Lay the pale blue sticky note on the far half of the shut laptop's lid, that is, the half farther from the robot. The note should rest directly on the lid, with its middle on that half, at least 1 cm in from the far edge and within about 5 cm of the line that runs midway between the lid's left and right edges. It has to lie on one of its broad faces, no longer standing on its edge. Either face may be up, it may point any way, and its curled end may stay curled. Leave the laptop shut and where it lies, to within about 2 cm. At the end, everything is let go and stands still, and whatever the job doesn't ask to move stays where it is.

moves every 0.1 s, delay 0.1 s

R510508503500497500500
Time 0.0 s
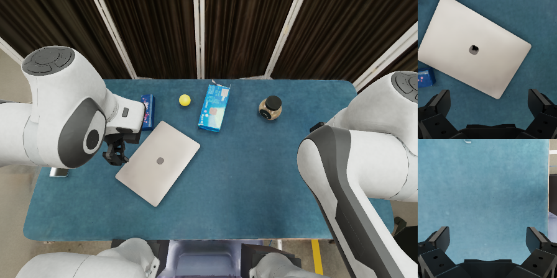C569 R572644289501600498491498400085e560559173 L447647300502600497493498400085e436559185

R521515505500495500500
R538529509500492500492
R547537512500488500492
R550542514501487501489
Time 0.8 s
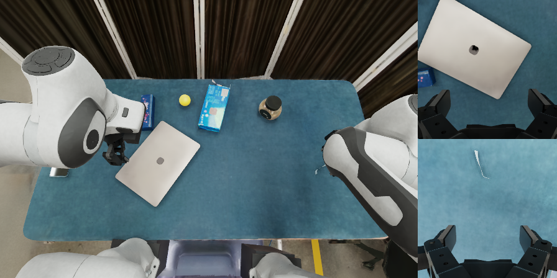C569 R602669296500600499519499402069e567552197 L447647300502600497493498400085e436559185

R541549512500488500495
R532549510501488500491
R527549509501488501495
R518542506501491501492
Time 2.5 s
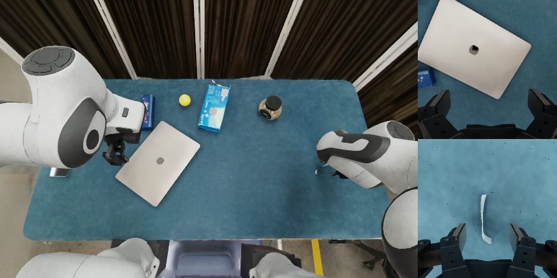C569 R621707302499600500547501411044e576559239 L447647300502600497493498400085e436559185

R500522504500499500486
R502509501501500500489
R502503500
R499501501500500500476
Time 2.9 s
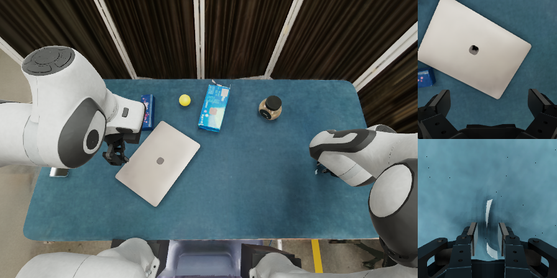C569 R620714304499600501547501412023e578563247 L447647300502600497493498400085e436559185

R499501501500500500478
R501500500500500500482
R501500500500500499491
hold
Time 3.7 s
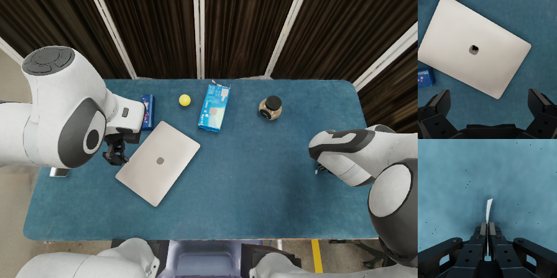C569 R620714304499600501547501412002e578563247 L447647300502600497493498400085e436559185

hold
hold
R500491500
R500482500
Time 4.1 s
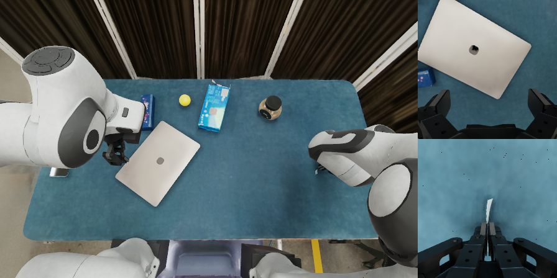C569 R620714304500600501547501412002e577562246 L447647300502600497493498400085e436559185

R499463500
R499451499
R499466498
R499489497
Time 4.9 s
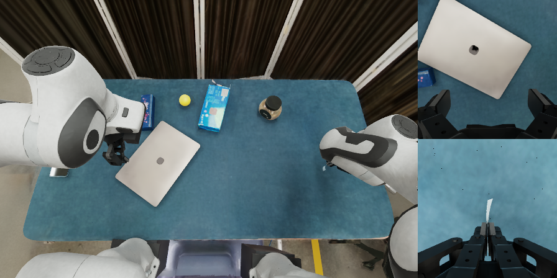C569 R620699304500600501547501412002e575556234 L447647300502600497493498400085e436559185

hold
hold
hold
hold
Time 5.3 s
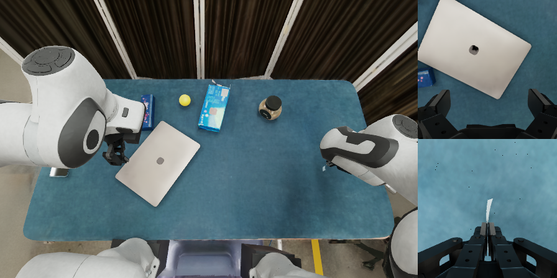C569 R620699304499600501547501412002e575556233 L447647300502600497493498400085e436559185

hold
R487498502498504501499
R473496504496509502499
R449492508492515504499
R438491509490519504499
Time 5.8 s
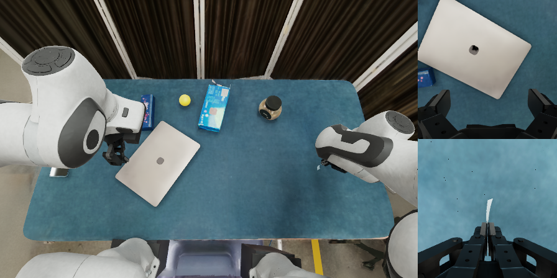C569 R612699305497600497538498408002e573556233 L447647300502600497493498400085e436559185

R433492509489520505499
R434494509489520505499
R435496508489520505499
R435497510489520504499
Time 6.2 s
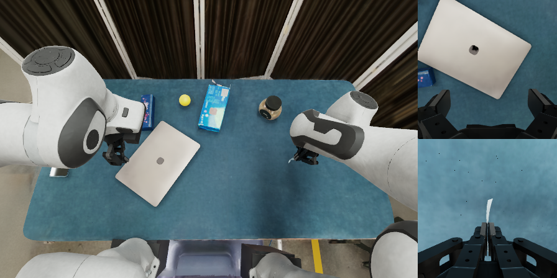C569 R585696308487598484511485402002e568555233 L447647300502600497493498400085e436559185

R434498510490521504499
R434498510490521505499
R435499509490520505499
R434500510489520505499
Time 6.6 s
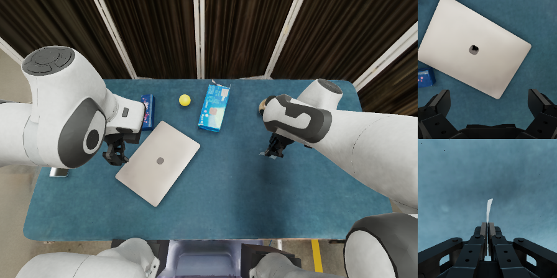C569 R557695312474594476482471406002e564557238 L447647300502600497493498400085e436559185

R434501510489520504499
R435501511489520505499
R435502510490520505499
R435503510490521505499
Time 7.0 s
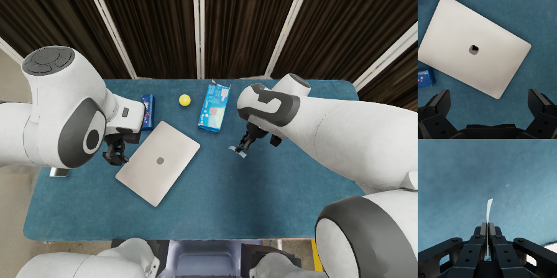C569 R529696315460587471459455421002e558561245 L447647300502600497493498400085e436559185

R434504510490521504499
R434505511490520504499
R434507511490520504499
R435509511490520505499
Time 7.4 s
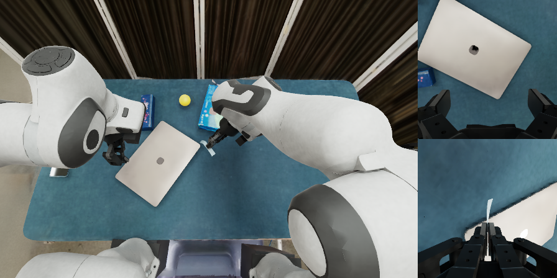C569 R501698319446580473441441445002e552565252 L447647300502600497493498400085e436559185

R436512511490520504499
R438514511490520504499
R449517509492517503499
R460517507494513503499
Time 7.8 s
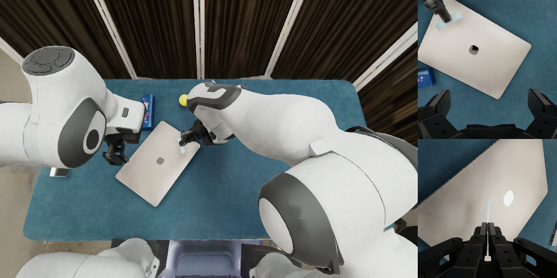C569 R475703323434572479433431473002e545572259 L447647300502600497493498400085e436559185

R477516505496508502499
R485514505498505501499
R494511502
R496507501
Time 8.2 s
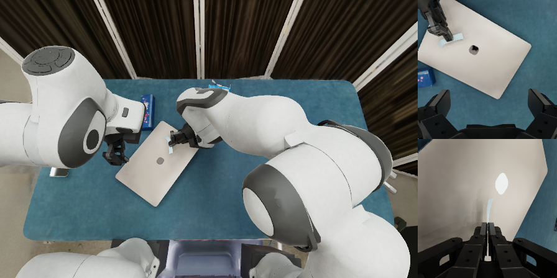C569 R466710324430570483432428484002e541578264 L447647300502600497493498400085e436559185

R498503500500500500514
R500501501500500500505
R502501500
R503500501500500500494
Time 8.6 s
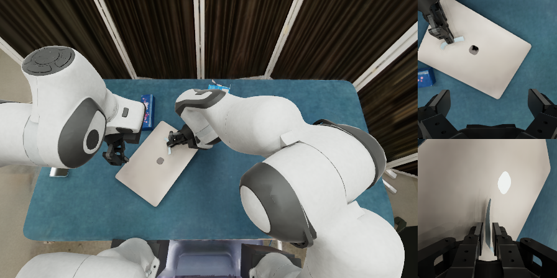C569 R465711324430570483432428485009e541580265 L447647300502600497493498400085e436559185

R508500502
R512499502
R516494502500499500506
R517489502500499500506
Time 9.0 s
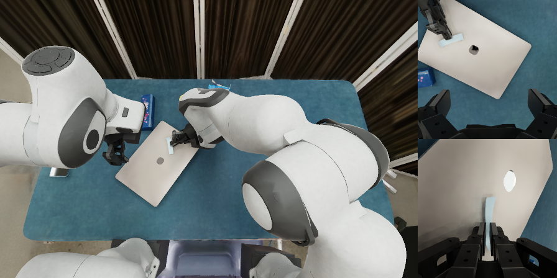C569 R468711326430570484432428485007e542579265 L447647300502600497493498400085e436559185

R516475502500499500535
R516466501500499500530
R514451500500499499540
R512444500499500499540
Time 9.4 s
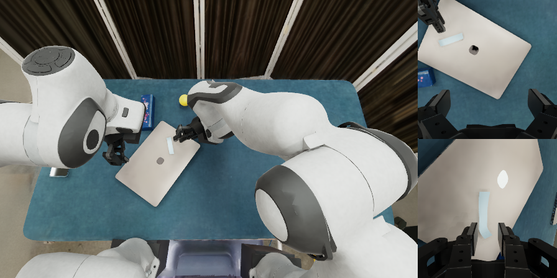C569 R475701327430569484433428484029e546573261 L447647300502600497493498400085e436559185

R506465498499500499540
R503490497499499500540
R501509497499499499534
R500504500500500500525
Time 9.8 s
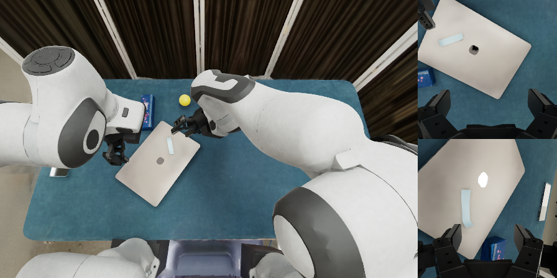C569 R477689327430569484432428484064e549567253 L447647300502600497493498400085e436559185

R500496502500500500517
R500498499500500500508
R501501498
hold
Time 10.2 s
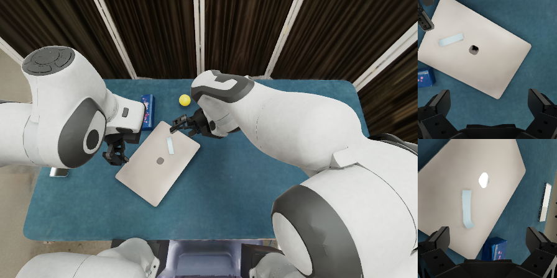C569 R477689327430569484433428484085e548567254 L447647300502600497493498400085e436559185

hold
hold
hold
hold
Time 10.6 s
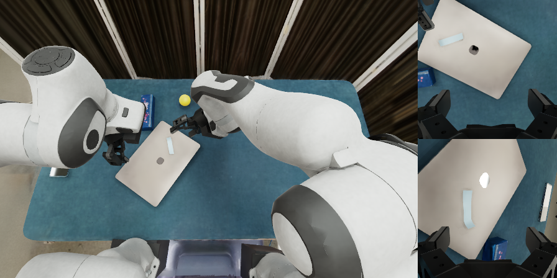C569 R477689327430569484432428484085e548567254 L447647300502600497493498400085e436559185

hold
hold
hold
hold
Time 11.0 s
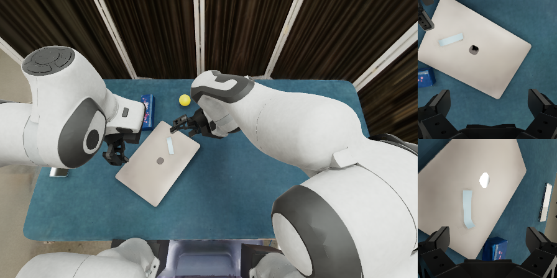C569 R477689327430569484432428484085e548567254 L447647300502600497493498400085e436559185

hold
hold
hold
hold
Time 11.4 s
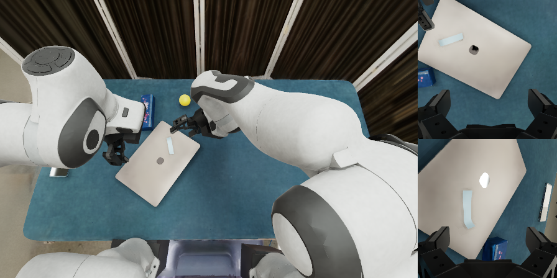C569 R477689327430569484432428484085e548567254 L447647300502600497493498400085e436559185

done
